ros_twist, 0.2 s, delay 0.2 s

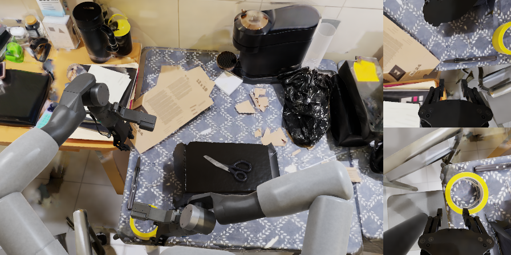R 235 130 98, 5 49 -87, 99 -11 -1, 41. L 486 243 186, -2 -25 -97, -99 11 -1, 34. Camera -2 19 1200, 48 3 -87, 9 -100 2

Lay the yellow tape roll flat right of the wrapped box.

right_twist: {linear: {x: -0.015, y: 0.018, z: -0.016}, angular: {x: 0.03, y: -0.01, z: 0.04}}
right_gripper: {position: 0.042}
left_twist: {linear: {x: 0.004, y: -0.001, z: 0.001}, angular: {x: -0.01, y: 0.02, z: -0.09}}
left_gripper: {position: 0.033}
